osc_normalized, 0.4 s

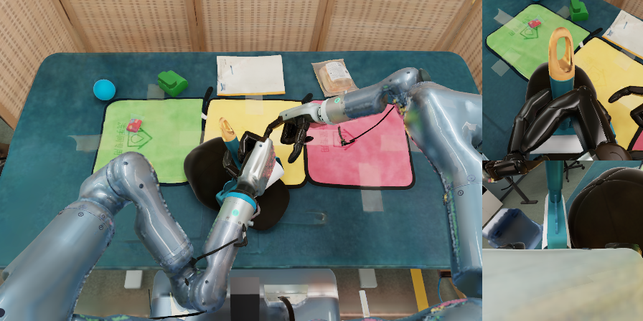R 431 -81 133, -69 61 -38, 72 51 -48, 96, tips -18 78 133, -24 158 136, -35 86 99, -47 84 79, -64 80 72. L 391 21 209, 57 45 -69, 63 -77 2, 25, tips 26 95 108, 50 122 128, 46 83 83, 57 81 65, 70 83 52. Camera -5 4 844, 50 1 -87, 1 -100 0

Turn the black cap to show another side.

[-0.033, -0.209, -0.252, -0.265, -0.160, 0.112, -0.99, 0.000, 0.000, 0.000, 0.000, 0.000, 0.000, 0.000, 0.000, 0.000, 0.000, 0.000, 0.000, 0.000, 0.000, 0.000, 0.167, 0.156, 0.186, -0.093, 0.071, 0.021, 0.60, 0.000, 0.000, 0.000, 0.000, 0.000, 0.000, 0.000, 0.000, 0.000, 0.000, 0.000, 0.000, 0.000, 0.000, 0.000]
